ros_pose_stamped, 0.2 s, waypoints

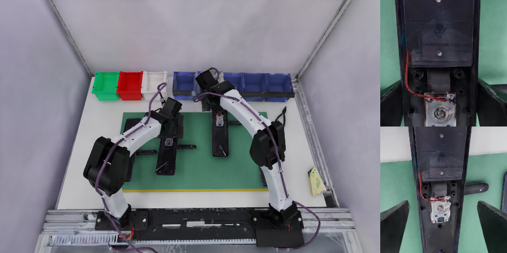R 466 -96 122, 54 -24 -81, -6 -97 24, 84. L 347 126 71, 42 -5 -91, -3 -100 4, 74. Camera -104 50 972, 48 -1 -88, -1 -100 1
right_pose: {position: {x: 0.4658, y: -0.0959, z: 0.1218}, orientation: {x: 0.951, y: 0.004, z: 0.281, w: 0.126}}
right_gripper: {position: 0.0843}
left_pose: {position: {x: 0.3475, y: 0.1261, z: 0.0710}, orientation: {x: 0.976, y: -0.010, z: 0.216, w: 0.025}}
left_gripper: {position: 0.0741}

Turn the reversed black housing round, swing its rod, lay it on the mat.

right_gripper: {position: 0.0848}
left_pose: {position: {x: 0.3702, y: 0.1183, z: 0.0887}, orientation: {x: 0.960, y: 0.028, z: 0.275, w: 0.051}}
left_gripper: {position: 0.0328}
